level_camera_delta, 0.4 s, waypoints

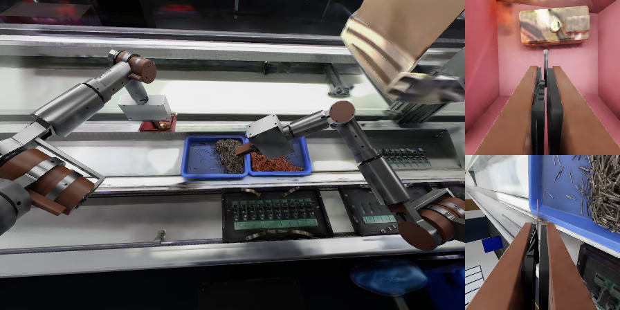R 48 458 307, -81 58 -4, 58 81 4, 2. L -276 552 484, -1 99 13, 100 0 5, 2. Camera 597, 4 84 54, 100 -5 0

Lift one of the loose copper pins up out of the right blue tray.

R500502499499500500498 L500535498500500500498
